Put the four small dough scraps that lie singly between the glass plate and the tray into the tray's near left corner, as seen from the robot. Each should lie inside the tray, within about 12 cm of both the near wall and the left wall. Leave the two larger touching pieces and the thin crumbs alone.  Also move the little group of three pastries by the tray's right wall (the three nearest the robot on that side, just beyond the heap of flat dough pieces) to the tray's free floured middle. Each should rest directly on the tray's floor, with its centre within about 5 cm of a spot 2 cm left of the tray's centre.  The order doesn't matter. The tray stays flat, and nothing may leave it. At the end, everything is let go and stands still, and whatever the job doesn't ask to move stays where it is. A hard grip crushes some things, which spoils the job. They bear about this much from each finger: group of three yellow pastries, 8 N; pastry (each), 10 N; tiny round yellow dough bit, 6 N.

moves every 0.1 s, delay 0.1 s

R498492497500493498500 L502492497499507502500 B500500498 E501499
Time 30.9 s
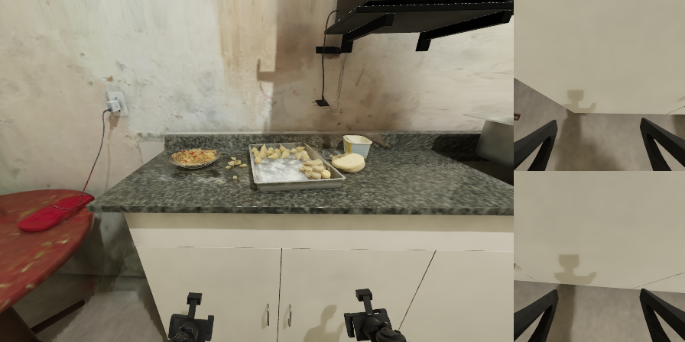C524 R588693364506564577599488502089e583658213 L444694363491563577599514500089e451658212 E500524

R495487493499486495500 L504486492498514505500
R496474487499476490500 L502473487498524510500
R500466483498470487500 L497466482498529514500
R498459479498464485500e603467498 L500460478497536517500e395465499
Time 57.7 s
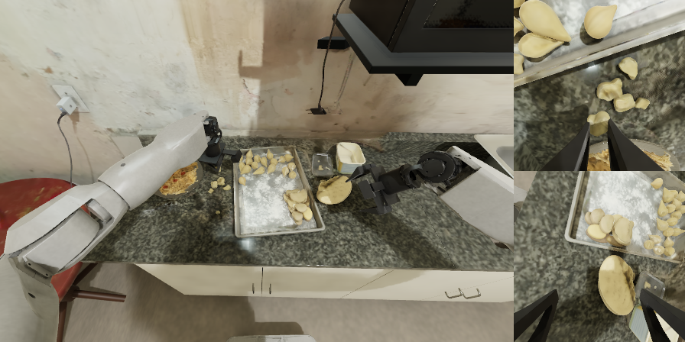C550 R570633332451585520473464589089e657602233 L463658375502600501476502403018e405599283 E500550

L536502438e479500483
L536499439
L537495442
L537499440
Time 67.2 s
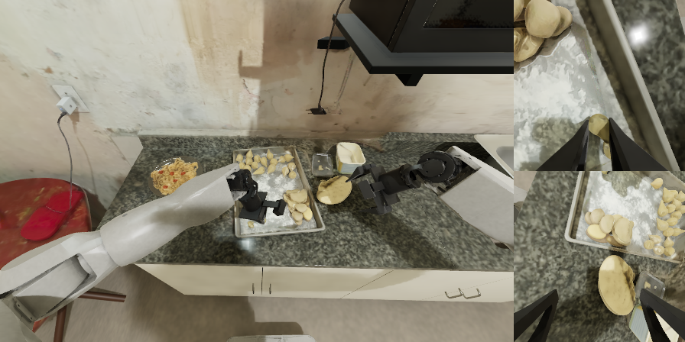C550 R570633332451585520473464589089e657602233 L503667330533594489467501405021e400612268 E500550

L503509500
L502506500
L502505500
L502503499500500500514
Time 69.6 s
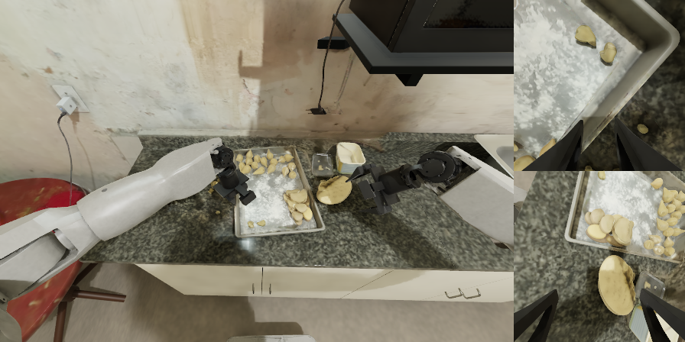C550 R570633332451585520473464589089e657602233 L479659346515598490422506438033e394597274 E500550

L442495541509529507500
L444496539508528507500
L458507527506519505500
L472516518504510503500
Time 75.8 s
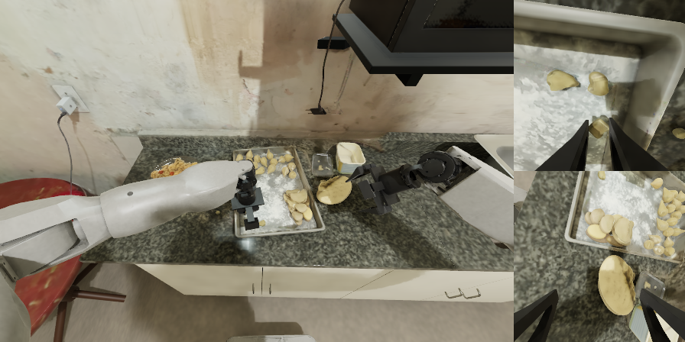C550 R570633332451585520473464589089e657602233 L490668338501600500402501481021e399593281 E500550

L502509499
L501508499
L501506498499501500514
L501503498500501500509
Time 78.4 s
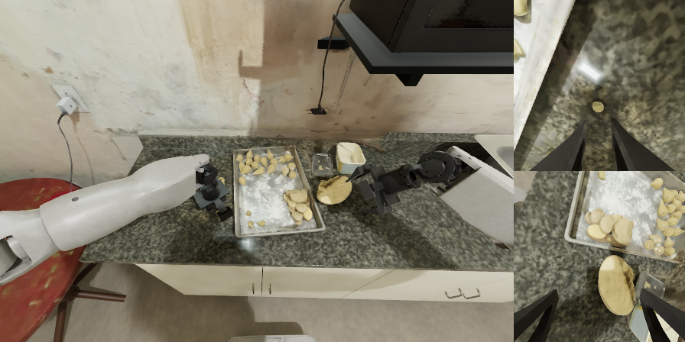C550 R570633332451585520473464589089e657602233 L461666341500600500419500442026e383588269 E500550

L499506500
L499504500
L499502500
hold
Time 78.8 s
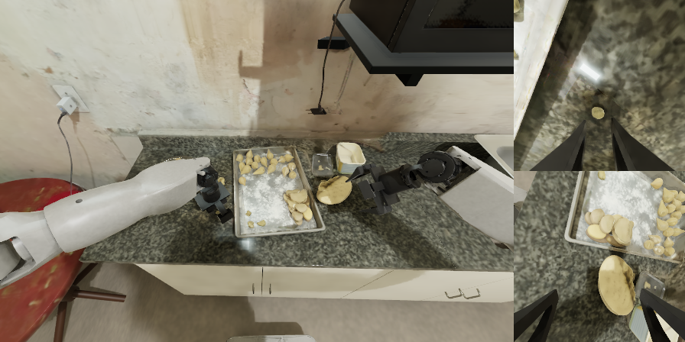C550 R570633332451585520473464589089e657602233 L461668341500600500419500442026e384589269 E500550

hold
hold
L500504501
L500509501
L501511500
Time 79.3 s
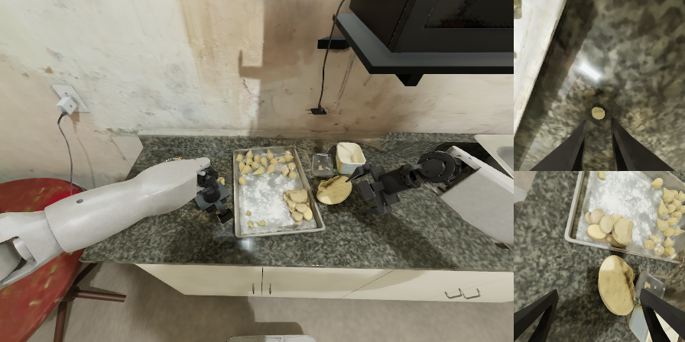C550 R570633332451585520473464589089e657602233 L461670342500600501419501441026e384590269 E500550

L501509499
L501506499
L500504500
L500502500500500500495
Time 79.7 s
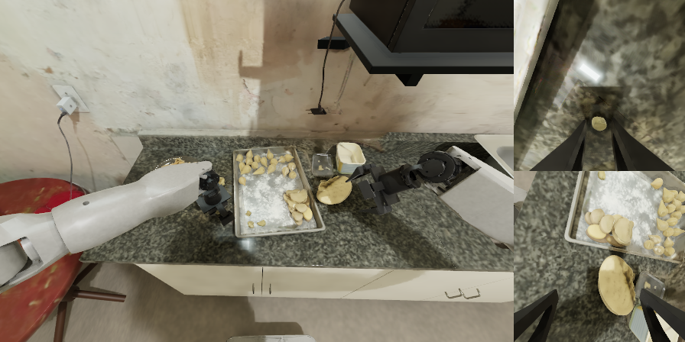C550 R570633332451585520473464589089e657602233 L462673341500600500419501441026e385591269 E500550

L500500500499500500495
L500499500500500500490
L500499500500500500492
L500499500500500500495
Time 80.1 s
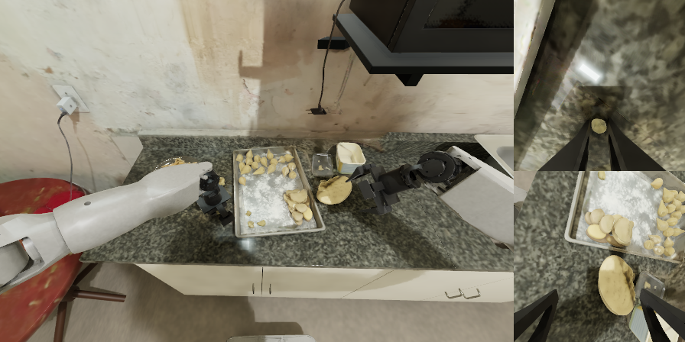C550 R570633332451585520473464589089e657602233 L462673341500600500419500442015e385591269 E500550

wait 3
L500492500
L500486500
L500474500
L499464501
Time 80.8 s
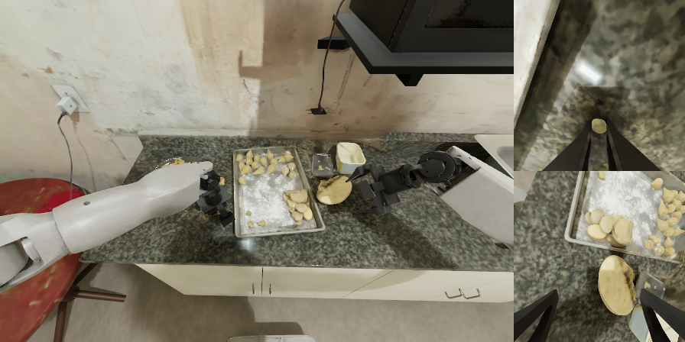C550 R570633332451585520473464589089e657602233 L462671340500600499418499442015e385590269 E500550

L497466504
L497474504
L498487501
L499495499
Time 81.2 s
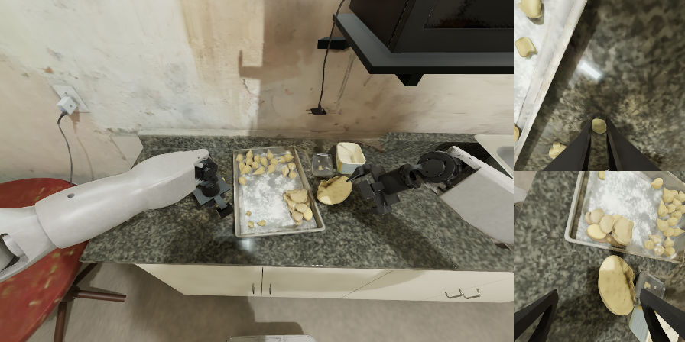C550 R570633332451585520473464589089e657602233 L462660342500600501419501442015e383587269 E500550

hold
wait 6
L510499500
L520499499
L542498499
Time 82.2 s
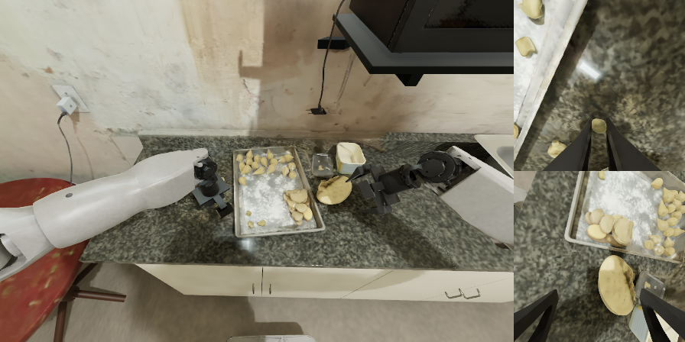C550 R570633332451585520473464589089e657602233 L462660341500600500419500441015e384587270 E500550

L561498498
L572498497
L574497498
L564502499
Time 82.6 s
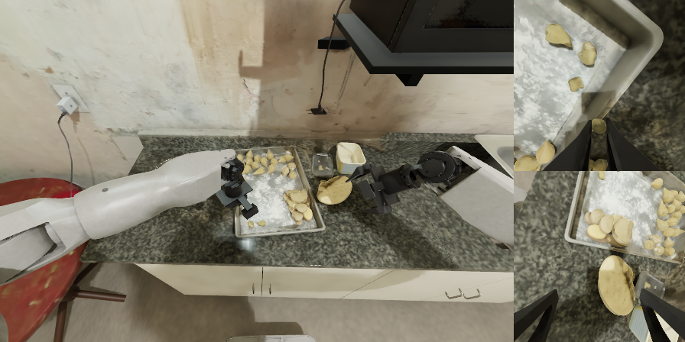C550 R570633332451585520473464589089e657602233 L483660340500600499419500441015e394591278 E500550

L555508500
L534518499
L517524500
L504523500
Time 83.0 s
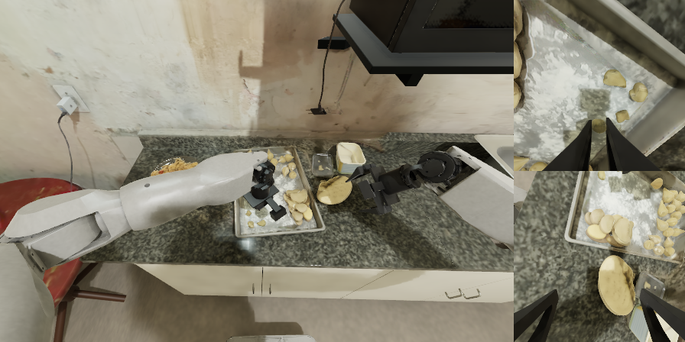C550 R570633332451585520473464589089e657602233 L501663340501600500419501442015e407596286 E500550

L500519499e504502501
L501512501e503499502
L502507502
L503503503
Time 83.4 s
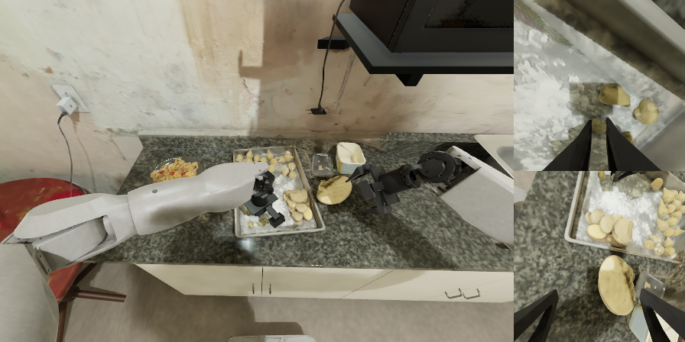C550 R570633332451585520473464589089e657602233 L500671339499600499419499441015e408598286 E500550

L503503502
L502502501500500500508
L503500501500500500508
L503499500500501500506
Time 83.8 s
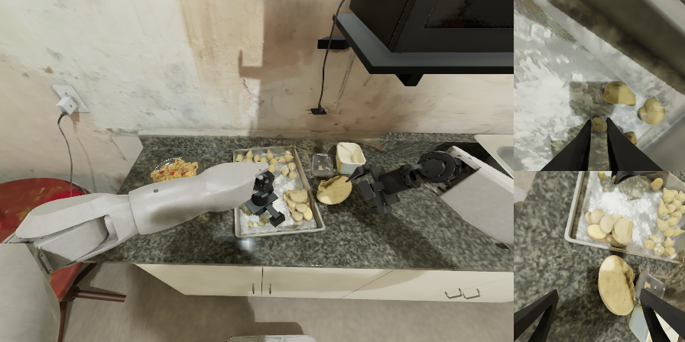C550 R570633332451585520473464589089e657602233 L501672340500600500419500441019e409598286 E500550

L503499500
L502499501
L502499501
hold
hold
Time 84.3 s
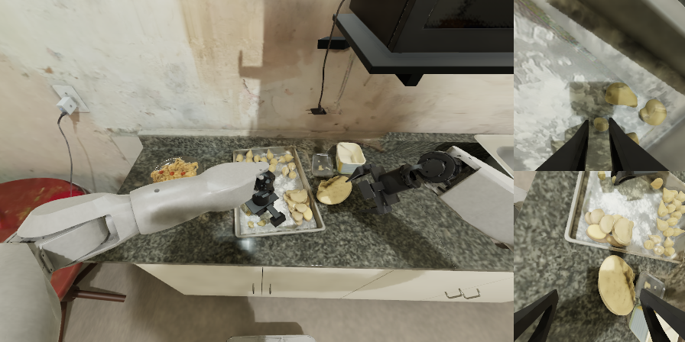C550 R570633332451585520473464589089e657602233 L501672340500600500419500442021e409598286 E500550

hold
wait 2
R495500509500498498495 L500489500
R490501519500495496495 L500478500
R484500529501492495490 L494458499
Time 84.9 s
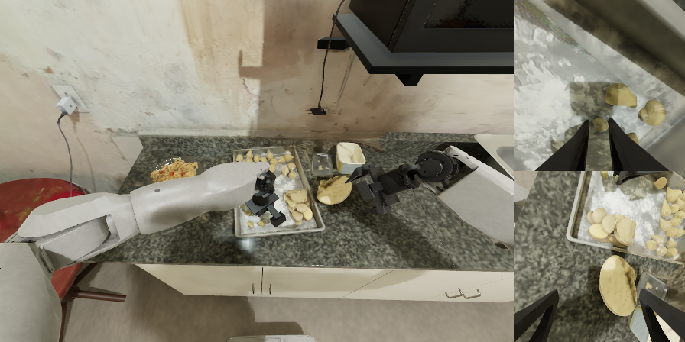C550 R569634333453586518470465589086e656603236 L502671339499600499418499442021e409597286 E500550

R482496533502492495490 L494465502
R477496543501489492490 L488459503
R470498554501486489490 L474461498503488492540
R464500565501483486490e445501580 L460460490504479483540
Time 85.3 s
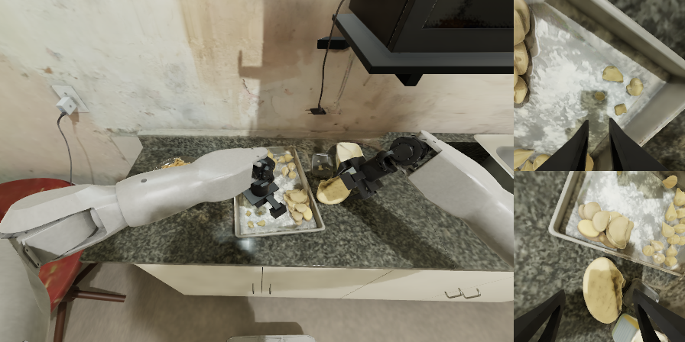C550 R563636346460591512455470584069e645608252 L500655338503600500420502440034e402592284 E500550

R458501574501480484490e437492589 L449470492505476481540e432485447
R466498559501484487495e452486571 L446481488503478485535e438486446
R463498568501481485500e443479578 L447484485502479485524e442487443
R470495554501485488500e457477562 L454483486502481487511e451487446
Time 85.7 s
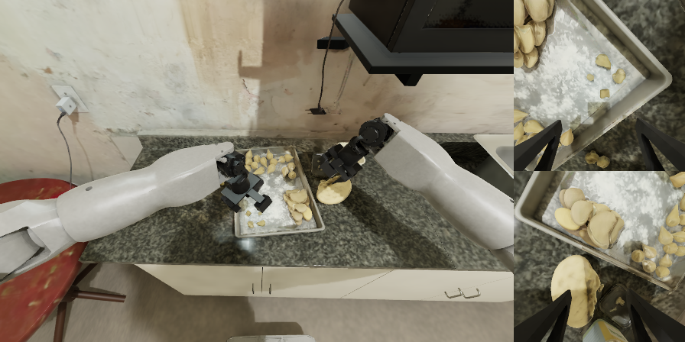C550 R554639359469595506440476576060e632607269 L488646336521598507437519425088e386588272 E500550

R466496563501483486500e446472568 L453482488503481487500e453485444
R474494548501487489500e460473552 L456486488502483489500e460485449
R469495556501485487500e448470557 L456488487502484489500e463483447
R477493541501489491500e463474541 L462490488502486491500
